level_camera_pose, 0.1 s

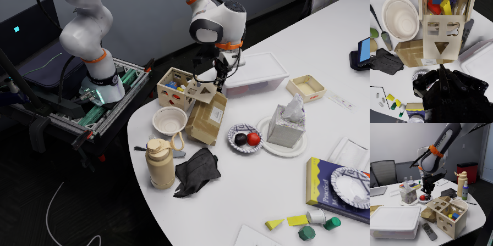R 148 665 705, -2 100 -1, 44 2 90, 0. Camera 834, 0 79 62, 100 0 0
R537666426498600499544502590000

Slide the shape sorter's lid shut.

R537667426498600500544501590000
